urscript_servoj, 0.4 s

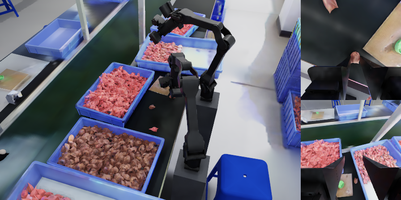R joints -21 76 77 -45 -4 -6, 352 -352 267, 69 -20 -69, -24 -97 4, 46. L joints -66 134 111 -69 -5 -91, 189 -172 24, 6 7 -100, 42 -91 -3, 19. Camera -9 869 968, 22 -70 -68, -96 -29 -1
servoj([-0.3636, 1.3300, 1.3411, -0.7802, -0.0614, -0.1087]) # right
rq_move(120) # right
servoj([-1.1594, 2.3428, 1.9427, -1.2061, -0.0806, -1.5957]) # left
rq_move(199) # left

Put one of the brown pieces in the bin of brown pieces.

servoj([-1.1600, 2.3567, 2.3325, -1.5860, -0.0809, -1.5945]) # left
rq_move(255) # left
